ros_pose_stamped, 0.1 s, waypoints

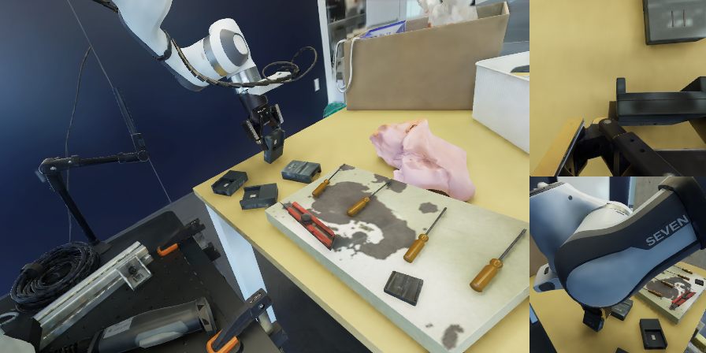R 665 264 72, 7 -26 -96, -96 -26 0, 66. Camera 294 -361 377, 39 78 -49, 81 -55 -22
pose: {position: {x: 0.6645, y: 0.2641, z: 0.0723}, orientation: {x: 0.787, y: -0.602, z: 0.108, w: 0.080}}
gripper: {position: 0.0663}

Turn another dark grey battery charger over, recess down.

pose: {position: {x: 0.6597, y: 0.2653, z: 0.0734}, orientation: {x: 0.800, y: -0.599, z: 0.031, w: 0.024}}
gripper: {position: 0.0264}
